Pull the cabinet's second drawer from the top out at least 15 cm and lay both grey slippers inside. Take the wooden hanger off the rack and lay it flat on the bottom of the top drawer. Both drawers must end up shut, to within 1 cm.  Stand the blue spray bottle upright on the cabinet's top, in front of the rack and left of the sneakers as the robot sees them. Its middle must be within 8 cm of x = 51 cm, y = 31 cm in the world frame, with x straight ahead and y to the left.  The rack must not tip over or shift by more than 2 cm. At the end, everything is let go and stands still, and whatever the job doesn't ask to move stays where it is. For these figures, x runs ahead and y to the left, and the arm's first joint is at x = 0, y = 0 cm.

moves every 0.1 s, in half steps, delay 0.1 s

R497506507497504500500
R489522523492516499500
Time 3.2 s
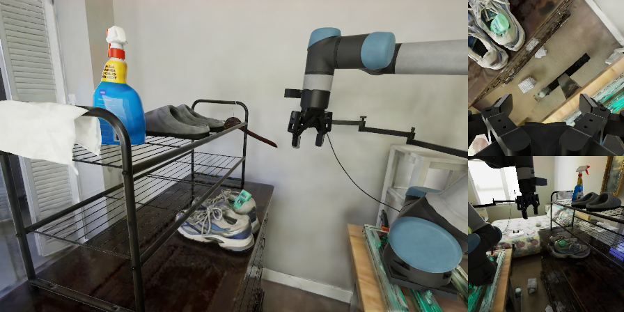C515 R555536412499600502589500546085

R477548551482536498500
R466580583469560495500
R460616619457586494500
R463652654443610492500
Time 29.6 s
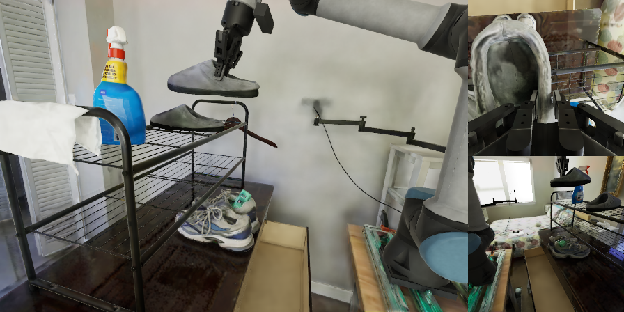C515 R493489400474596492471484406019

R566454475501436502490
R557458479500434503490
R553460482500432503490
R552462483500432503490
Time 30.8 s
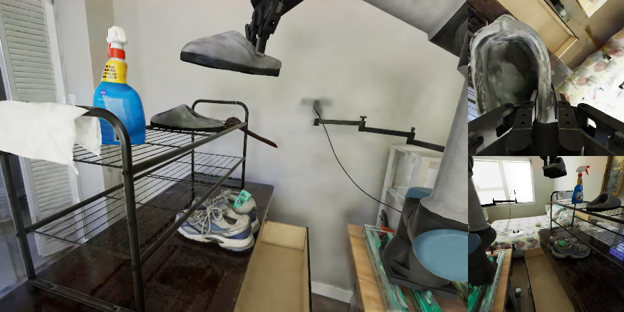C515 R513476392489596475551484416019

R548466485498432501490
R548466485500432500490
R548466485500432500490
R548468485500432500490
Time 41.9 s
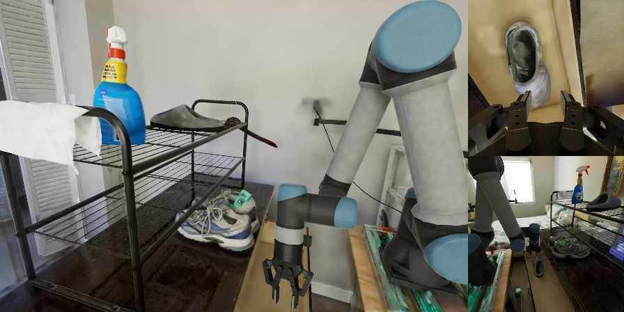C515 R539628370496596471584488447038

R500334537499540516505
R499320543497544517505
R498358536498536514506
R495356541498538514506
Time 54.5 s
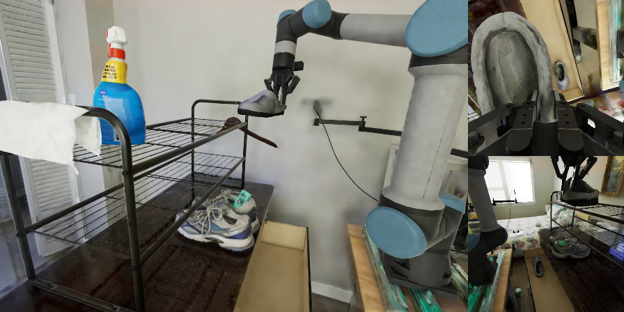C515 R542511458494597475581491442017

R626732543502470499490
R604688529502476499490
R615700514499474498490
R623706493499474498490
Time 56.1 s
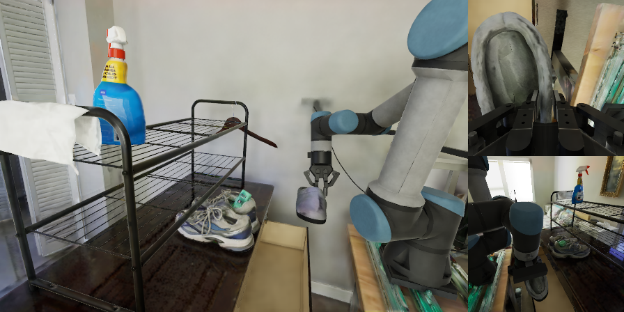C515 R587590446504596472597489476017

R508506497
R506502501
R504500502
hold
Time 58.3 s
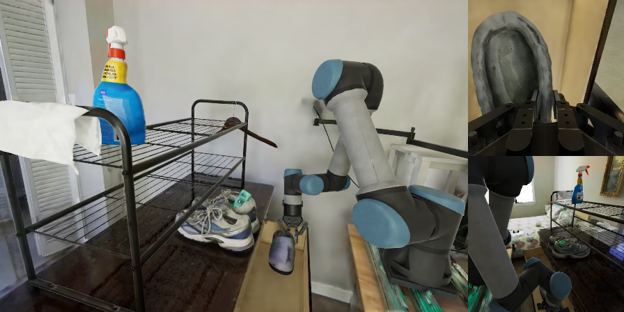C515 R568657458503596472597490476017

R478630452
R486586466
R491550477
R493528487
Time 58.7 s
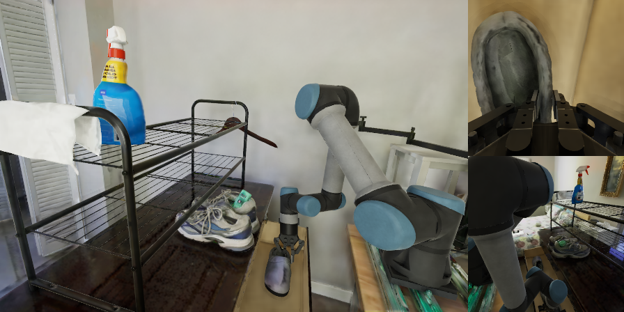C515 R566671454503596472597490476017

R494514492
R495508493
R497506495
R497504495
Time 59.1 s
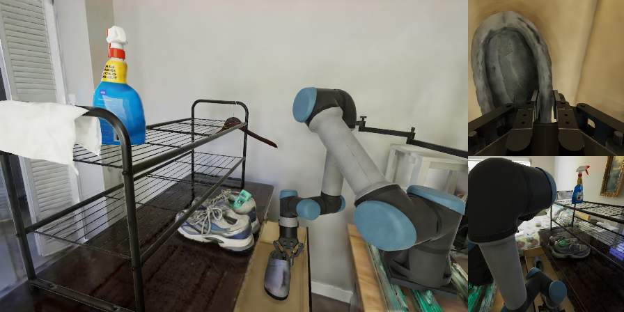C515 R566673453503596472597490476017

R498502497
hold
hold
hold
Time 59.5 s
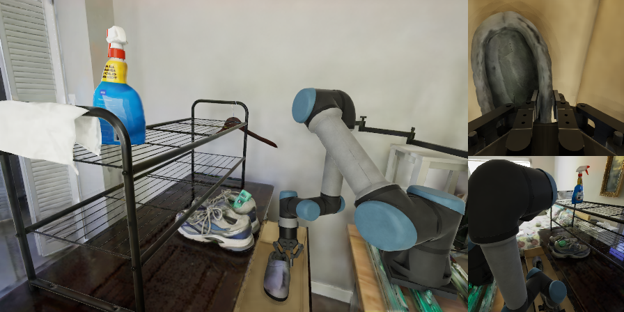C515 R565673452503596472597490477017

hold
R501500502502500499521
R501500502502500499521
R501500502500500500521
R500500500500500500521
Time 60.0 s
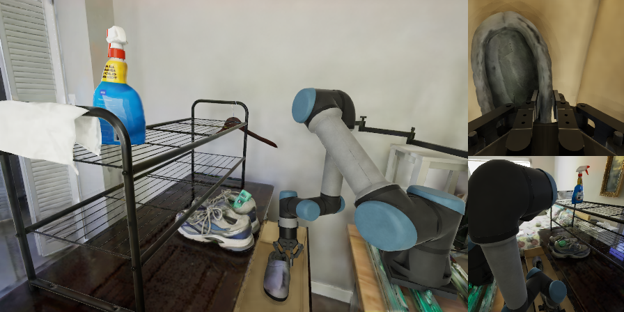C515 R565673453504596472597490477017

R500500500499500498521
R500500500499500498507
hold
hold
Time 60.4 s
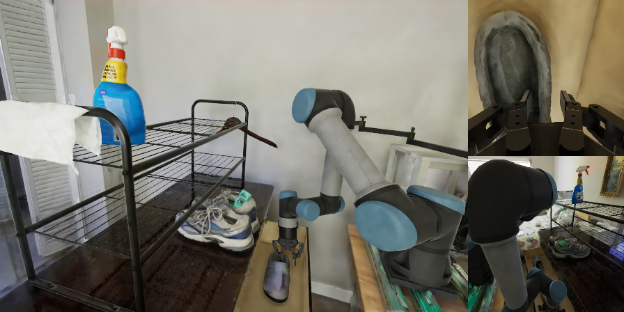C515 R565673453504596472597489477038

hold
hold
hold
hold
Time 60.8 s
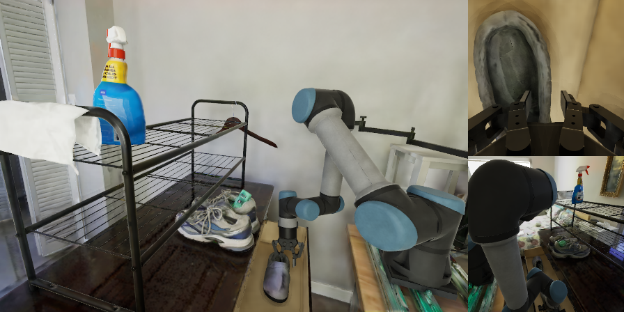C515 R565673453504596471597489477039

hold
R500452500
R501406502
R516378506496512498496
R531362512492522496500
R548378520487536492491
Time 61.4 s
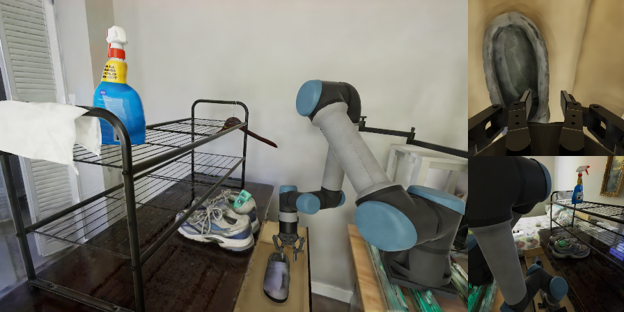C515 R566663453504596471596488475039

R563398526485546489491
R573418529481554487487
R576430531480558485489
R580436534480560485486
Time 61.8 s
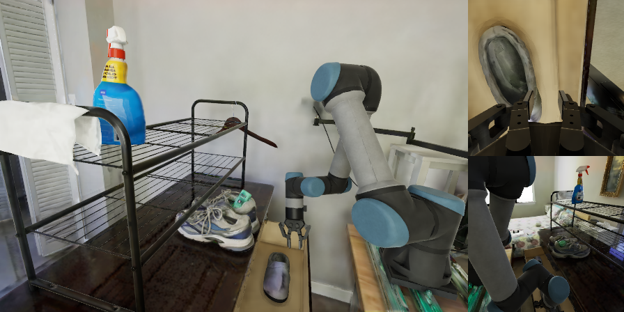C515 R573651456503593464589481458030

R580438536480560485489
R580440536480560485486
R581440538480562485489
R581442538480562485486
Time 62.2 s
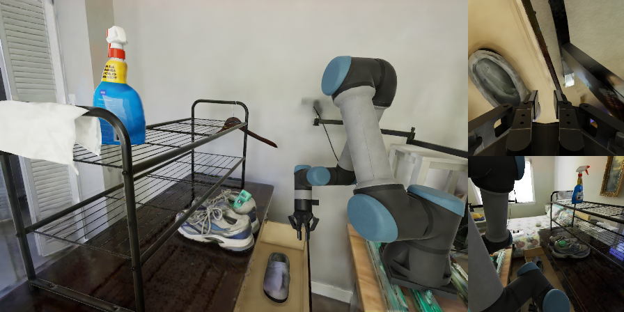C515 R583644460499590456575471440019

R581442538480562485489
R581442538480562485486
R579440539480560485489
R568464533480556485489
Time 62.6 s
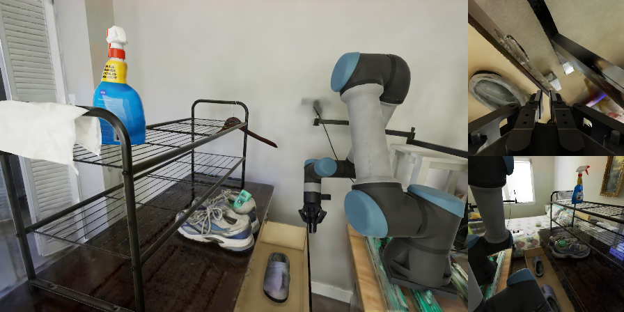C515 R592637465492586449555461426008

R555486529481552487492
R541506523483548490494
R526524516487538492500
R514536510490530493500
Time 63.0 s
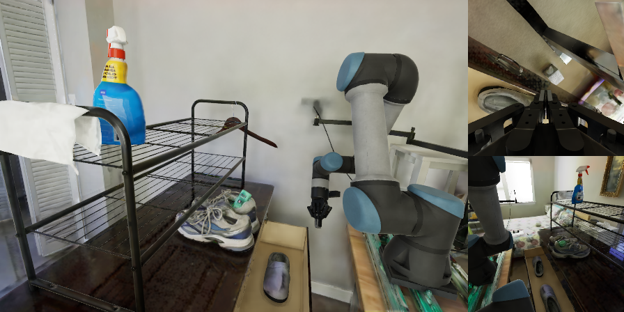C515 R598635468486582445537453420001

R506544505491524494500
R501548504492520496499
R500550503492518496499
R498552504495518496499
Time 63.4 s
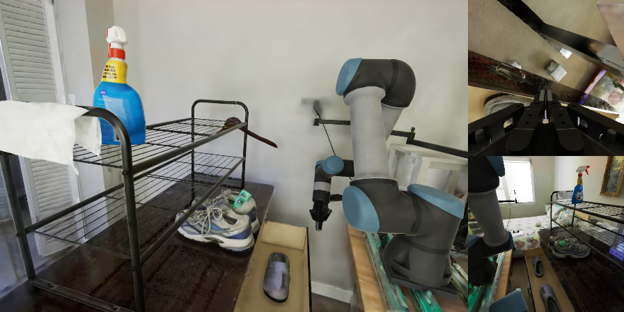C515 R599640469482581444528449418001

R497552502495518496499
R498548501495516496499
R498548501495516496499
R498548501495516496499
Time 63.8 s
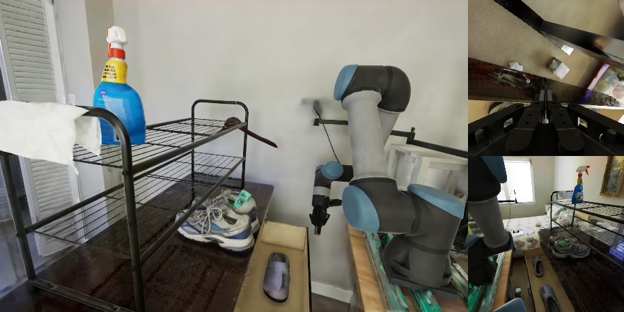C515 R598646469480580443522447418001

R497550502495516496499
R497550502495516496499
R497552502493516497499
R496552501493516497499
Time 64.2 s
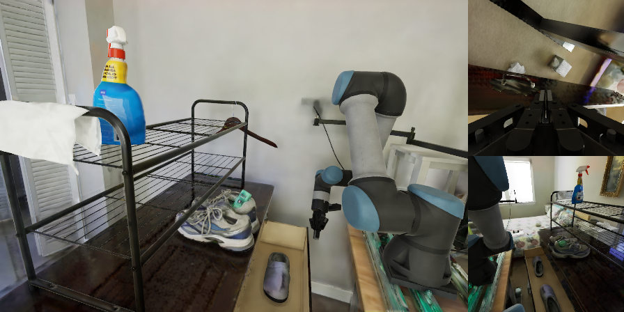C515 R598651469478579443516445418001

R496552501493518497499
R497548500495516496499
R494536502496512498499
R492524503497508500499
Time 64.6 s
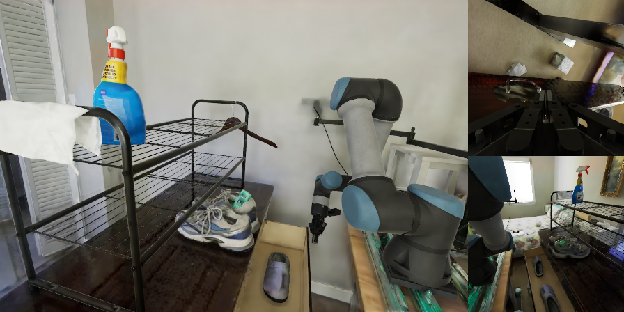C515 R597657469475578443510443418001

R491514504
R488508504
R485506503
R485504503
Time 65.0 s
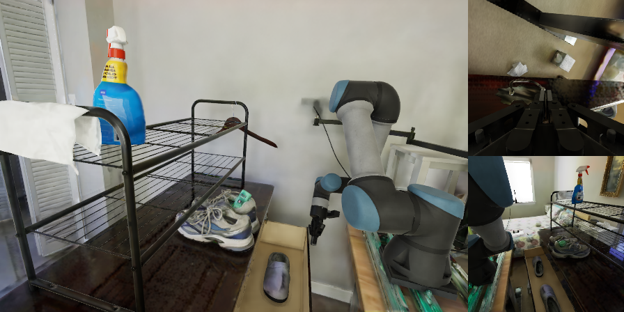C515 R596658470474578443508443418001

R482504503
R482504503
R475504506496504501499
R466504507494508502499
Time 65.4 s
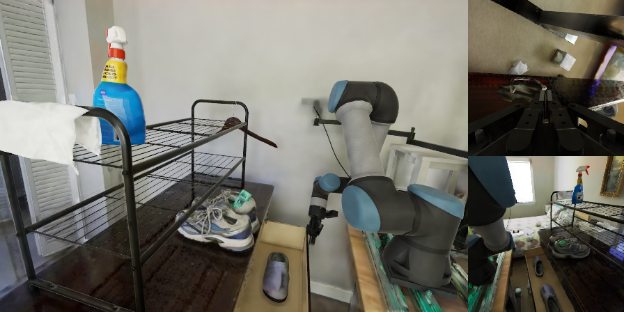C515 R594658470474578443508443418001

R460504509490512503499
R454504511488514504499
R452504512488514504499
R449502512486514505499
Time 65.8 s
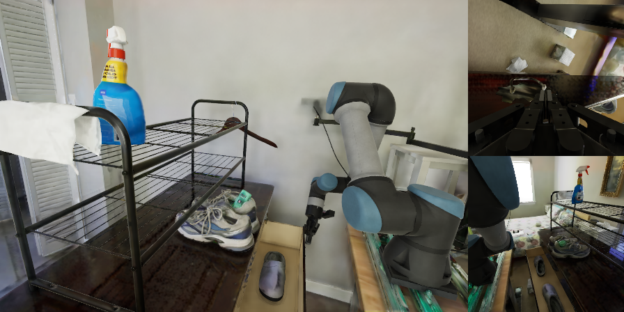C515 R590658472471575441505440420001

R454502511489512505499
R454502511489514505499
R454504511489514505499
R454504511489514505499
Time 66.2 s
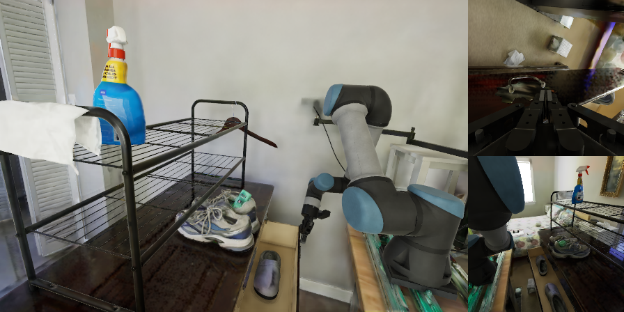C515 R584658473466572440502436423001

R452504512486514505499
R450504513486514505499
R450504513486516505499
R454504511489514505499
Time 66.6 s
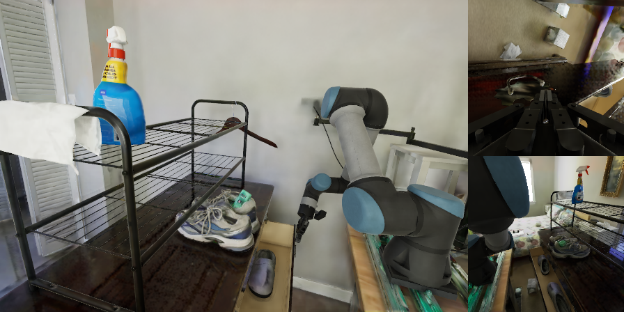C515 R579658475461568438498432426001

R454502511489514505499
R454502511489514505499
R452502512489514505499
R450502513486514505499
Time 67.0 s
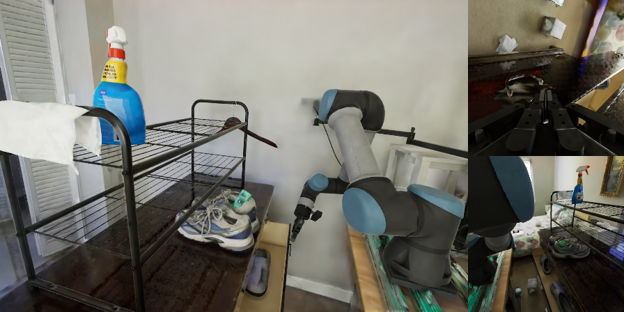C515 R573658476457565437496429430001

R450504513486516505499
R449504514486516505499
R455504513489514505499
R455504513489514505499
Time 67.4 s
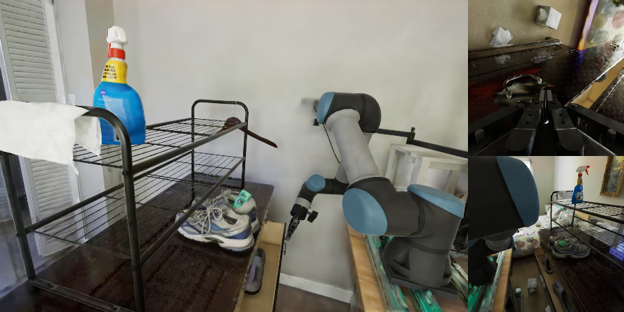C515 R568658478452561437493425434001

R455502513489514505499
R452502512486514505499
R450502513486514505499
R449502514486516505499
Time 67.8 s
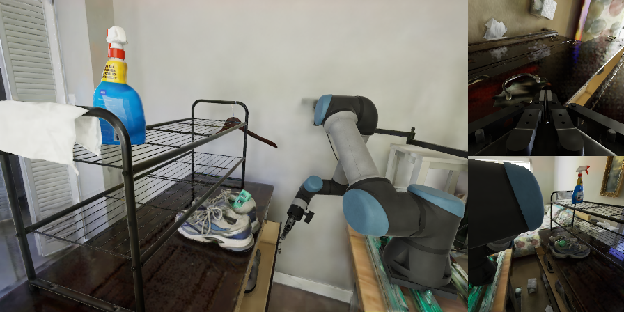C515 R562659480447557437491422438001

R449502514486516505499
R455504513489514505499
R455504513489514505499
R455504513489514505499
